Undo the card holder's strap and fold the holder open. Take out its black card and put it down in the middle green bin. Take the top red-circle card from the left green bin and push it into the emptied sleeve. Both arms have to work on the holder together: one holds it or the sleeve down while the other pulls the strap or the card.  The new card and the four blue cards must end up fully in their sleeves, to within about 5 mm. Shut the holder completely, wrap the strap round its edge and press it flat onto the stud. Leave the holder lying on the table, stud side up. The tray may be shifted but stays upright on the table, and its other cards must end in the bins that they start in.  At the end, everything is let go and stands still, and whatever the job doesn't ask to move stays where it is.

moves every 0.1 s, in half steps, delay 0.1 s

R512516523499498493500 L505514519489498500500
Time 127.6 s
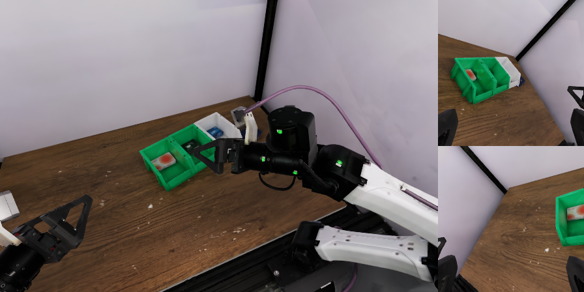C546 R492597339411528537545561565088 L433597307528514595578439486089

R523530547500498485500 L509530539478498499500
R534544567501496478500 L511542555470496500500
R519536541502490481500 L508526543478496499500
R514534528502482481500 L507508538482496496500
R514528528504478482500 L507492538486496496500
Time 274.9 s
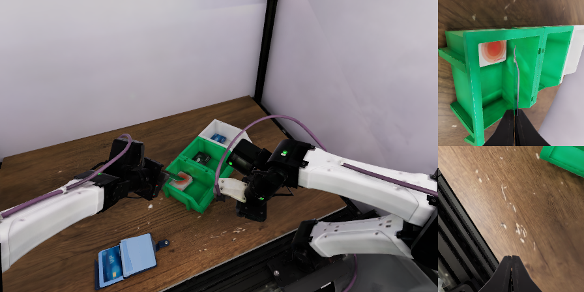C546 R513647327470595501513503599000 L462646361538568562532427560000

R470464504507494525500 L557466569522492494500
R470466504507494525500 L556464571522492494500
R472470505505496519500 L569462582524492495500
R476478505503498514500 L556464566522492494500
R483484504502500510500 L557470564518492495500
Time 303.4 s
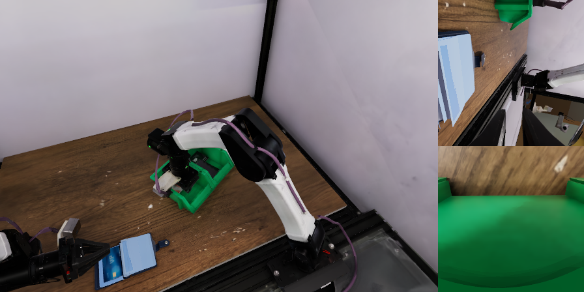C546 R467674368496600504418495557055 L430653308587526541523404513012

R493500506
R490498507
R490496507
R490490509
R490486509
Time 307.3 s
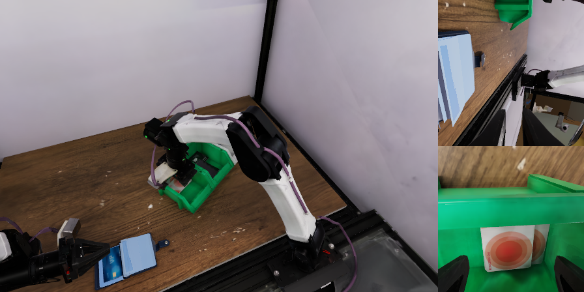C546 R463666370490599508419487557069 L430653308587526541523404513012

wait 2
R500512500499500497500
R503524499498500495500
R503532499496500494500
R500524500
R499516502
R497512503500500500500
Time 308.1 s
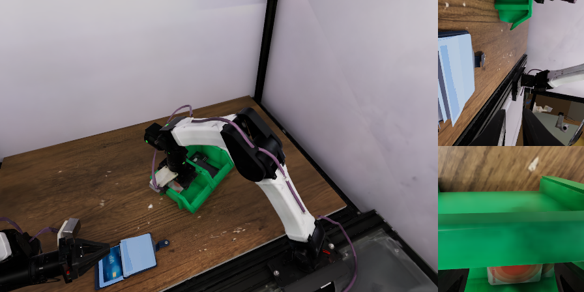C546 R464671370493600505418491557069 L430653308587526541523404513012

R497512503500500500500
R497514501
R497514501
R497512503500500500500
R497512503
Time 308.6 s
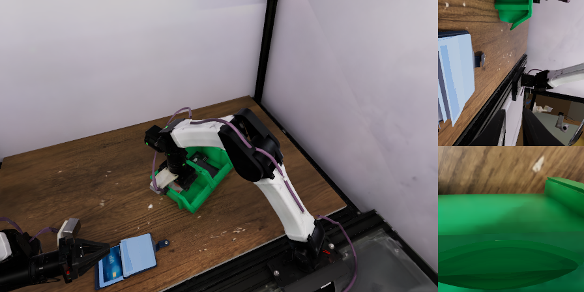C546 R464673370494600505418492557069 L430653308587526541523404513012

R497514501
R497510501
R497504503
R497500503
hold
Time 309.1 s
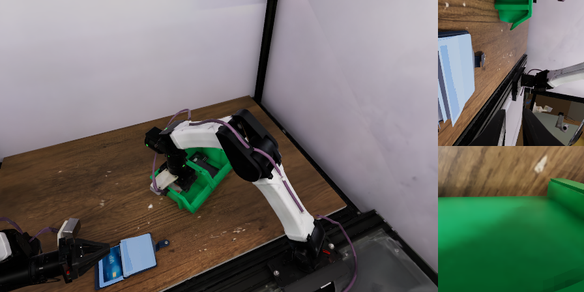C546 R464674370495600505418493557069 L430653308587526541523404513012

hold
hold
hold
hold
hold
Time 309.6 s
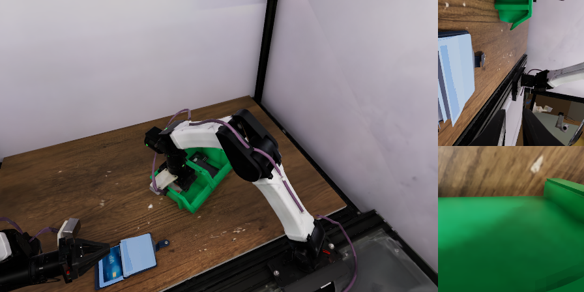C546 R463674370494600505418492557069 L430653308587526541523404513012

hold
R501502498
R500502500
hold
hold
hold
hold
R500502500
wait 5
R500502500500500500495
R500502500500500500495
R500502500500500500495
R501502498500500500495
R501500498500500500495
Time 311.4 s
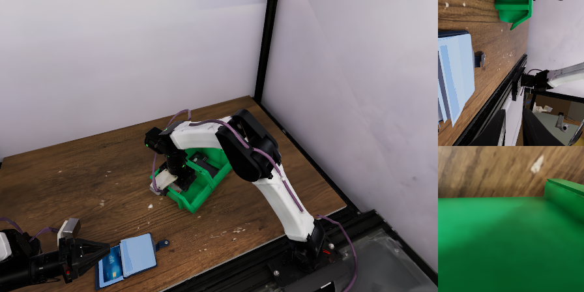C546 R463675370494600505418492557062 L430653308587526541523404513012

R502500501500500500495
R502500501500500500495
R501500498500500500495
R501500498500500500495
R501500498500500500495
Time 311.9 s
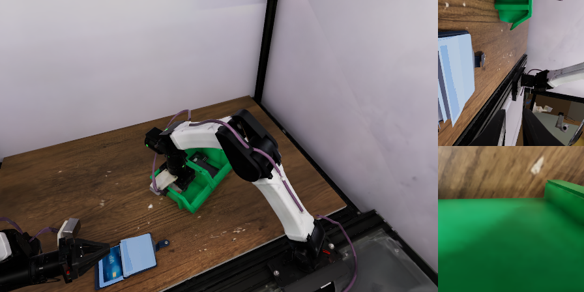C546 R463675370494600505418492557054 L430653308587526541523404513012

R502500501500500500495
R502498501500500500495
R502500501501500498495
R503498499501500498508
R503498499
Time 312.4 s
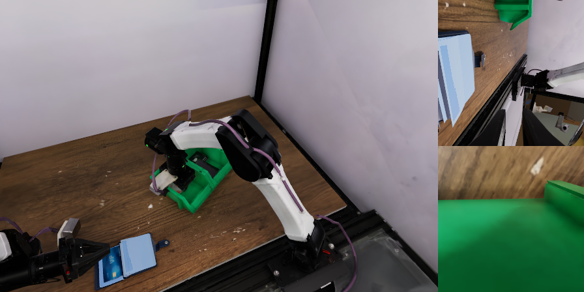C546 R463675370494600505418492557053 L430653308587526541523404513012

R502500501
hold
R499492502
R501484503
R499470502
R499456502
R499440502
R495426502
R492434503
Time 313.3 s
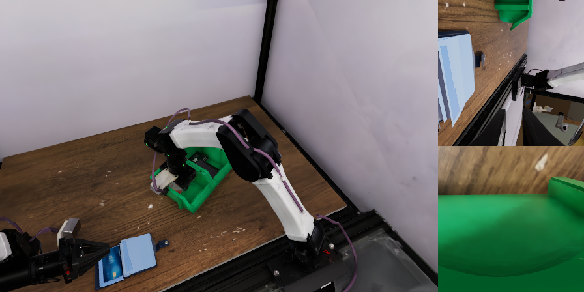C546 R464672370496600505418494557053 L430653308587526541523404513012

R493446501
R494456499501500507500
R493458501501500507500
R490458502501500507500
R490458502501500507500
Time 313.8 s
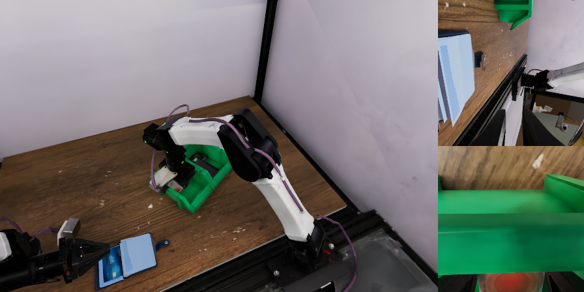C546 R464671370497600504418496557053 L430653308587526541523404513012

R490460502503498508500
R490468502503500508500
R495480502
R497494501
R498506499
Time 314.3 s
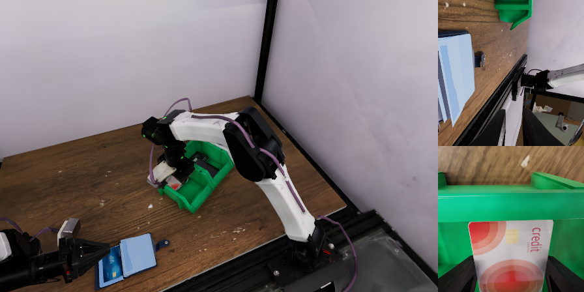C546 R463665371494600506418491557053 L430653308587526541523404513013

R498508499
R498508499
R500508500
R498508499
R498508499
R498508499
R500508500
R500508500
R495522502
R491534505
R491540505
R493546506
R494544504
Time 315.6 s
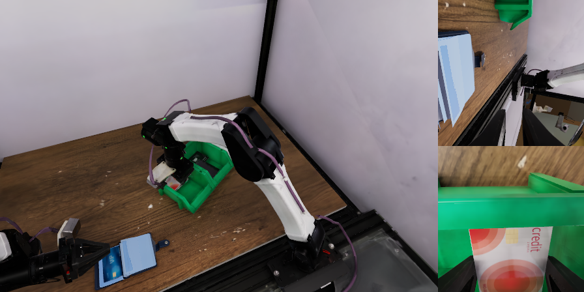C546 R462668371494600506418492557053 L430653308587526541523404513013

R495538502
R498536499
R501536498
R505540498
R506538496
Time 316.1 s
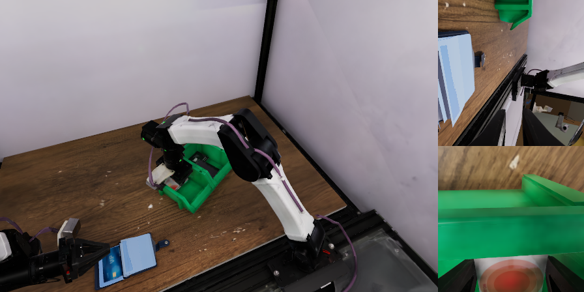C546 R461670372493599507419490557053 L430653308587526541523404513013

R507538494
R507534494
R507530494
R509528495
R509526495
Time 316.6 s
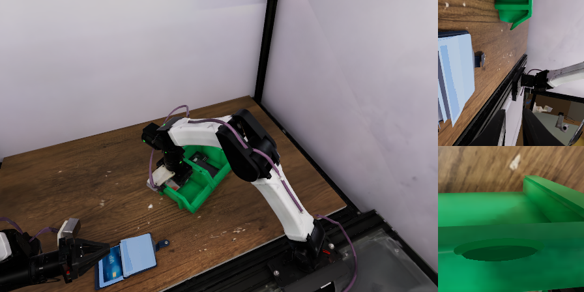C546 R461672372493599507419490557053 L430653308587526541523404513013

R507526494
R507522494
R503516497
R503506499
hold
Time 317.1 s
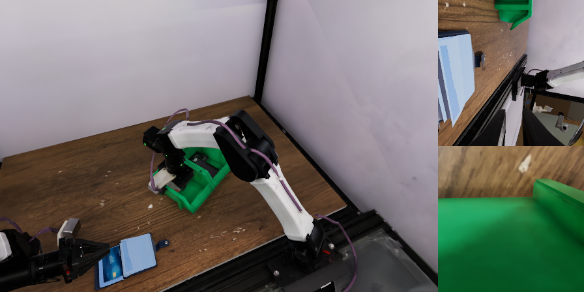C546 R462675371494600505418492557053 L430653308587526541523404513013

hold
R502500501501500498514
R502500501501500498506
hold
R501500503500498500495
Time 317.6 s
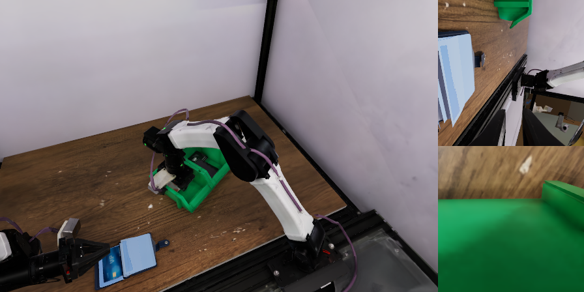C546 R462675371494600505419492558060 L430653308587526541523404513013

hold
hold
hold
hold
hold
hold
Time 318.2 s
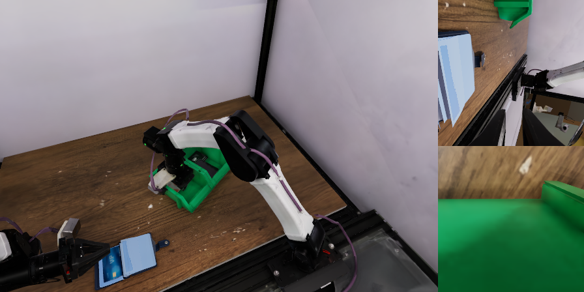C546 R462675371494600505418492557059 L430653308587526541523404513013

hold
R500500500503500503500
R499500502506500507500
R500502500506502507500
R502502501508502508500
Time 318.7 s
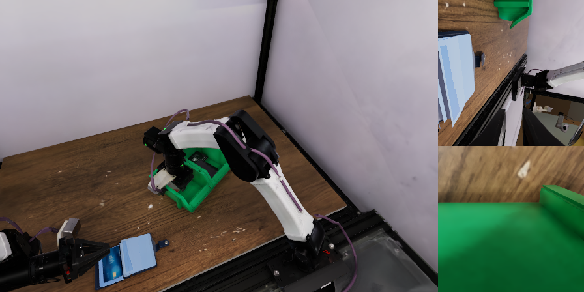C546 R461675371491599505418489556059 L430653308587526541523404513013

R503502503507502505500
R505502502
R505504502
R505504502
R505504502
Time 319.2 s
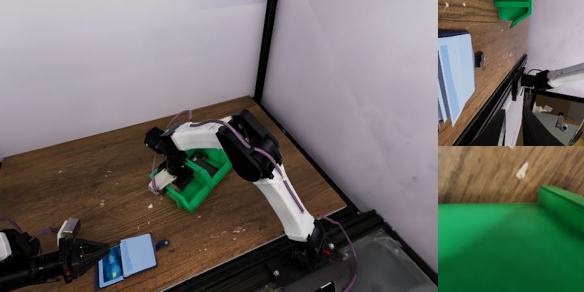C546 R461675371489599507418487556059 L430653308587526541523404513013

R505504502
R505504502
R505504502
R505504502
R504504502
R504504502
R505504502
R505504502
R505504502
R505504502
R505504502
R505502502
R504504502
R505504502
R505504502
R505502502
R505504502
R504504502
R505504502
R505502502
R505502502
R504504502
R504502502
R505502502505502502500
R505502502505502502500
R505502502
R505502502
R505504502
R505504502
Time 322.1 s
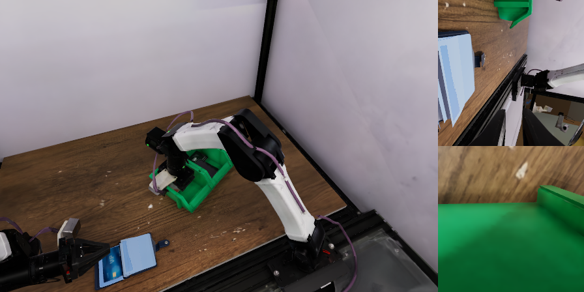C546 R461675371487599508419485556059 L430653308587526541523404513013

R505504502
R505504502
R505504502
R505504502
R505504502
R505502502
R505504502
R505504502
R505504502
R505504504
R505506504502502496500
R505506504
R505506504
R505506504
R505504504
R505506504
R505506504
R505506504
R505506504
R503506503
R503506503
R503504503
R503504503
R504504502
R504504502501502498495
R504504502501502498495
R504504502501502498495
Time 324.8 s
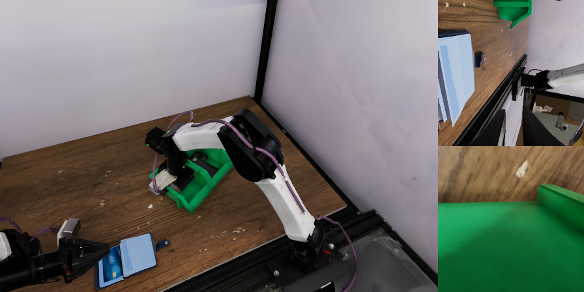C546 R461675371487599508419485556054 L430653308587526541523404513013

R504504502501502498495
R504504502501502498495
R504504502501502498495
R502504501501502498508
R502504501
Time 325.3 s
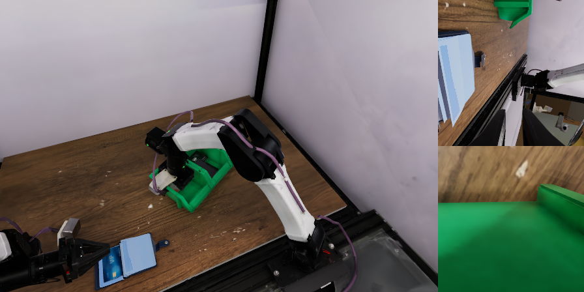C546 R461675371487599508419485556052 L430653308587526541523404513013

R502504501
R503504503
R503504503
R504504502
R502504501
R502504501
R504504502
R504504502
R504504502
R502504501
R502504501
R504504502
R504504502
R504488502
R502474501
R504442500
R505410498
R511378490503500508500
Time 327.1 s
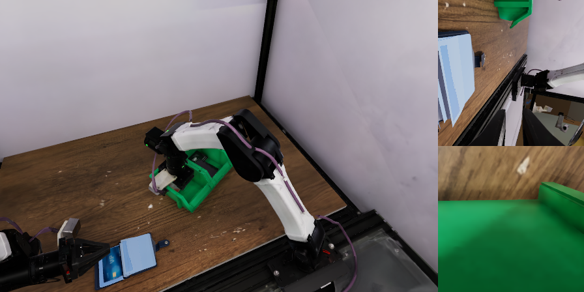C546 R462674372491599509418488556052 L430653308587526541523404513013

R515354480506500516500
R530338465513498530500
R523356468512498532500
R532362462517498540500
R506398476513498536500
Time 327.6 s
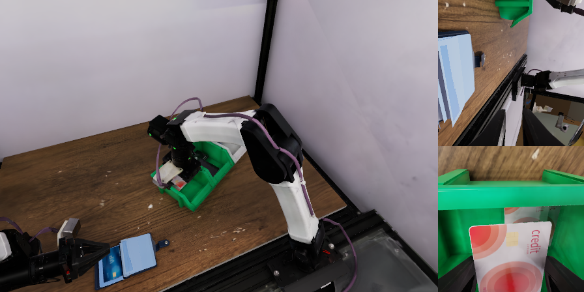C546 R469656369486598516419480556052 L430653308587526541523404513013

R501432478505498528500
R479442493504498526500
R476452496501498522500
R480454491502496520500
R482454490500496520500
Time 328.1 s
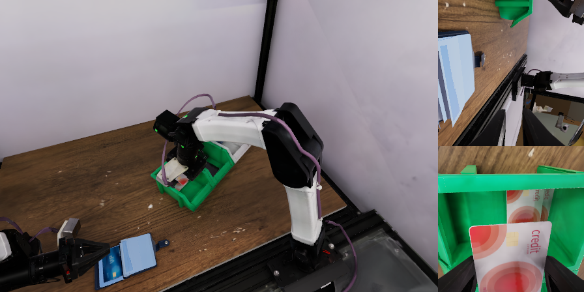C546 R471653367483597519420475555052 L430653308587526541523404513013

R484456491501498518500
R486462492500498515500
R490476493498498510500
R493494495
R496504498
